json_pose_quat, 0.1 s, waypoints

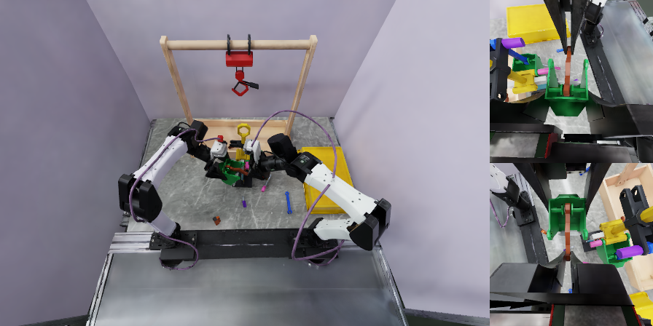R 205 -25 258, 19 80 -57, 96 -28 -8, 10. L 230 67 245, -26 -86 -43, -96 26 6, 70. Camera -184 0 968, 53 -1 -85, -1 -100 0
{"right": {"position": [0.205, -0.025, 0.258], "rotation": [0.306, -0.718, -0.517, -0.352], "gripper": 0.010}, "left": {"position": [0.230, 0.067, 0.245], "rotation": [0.439, 0.525, -0.663, 0.304], "gripper": 0.070}}

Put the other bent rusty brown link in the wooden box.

{"right": {"position": [0.201, -0.039, 0.255], "rotation": [0.299, -0.718, -0.522, -0.351], "gripper": 0.000}, "left": {"position": [0.229, 0.067, 0.246], "rotation": [0.435, 0.524, -0.665, 0.308], "gripper": 0.028}}
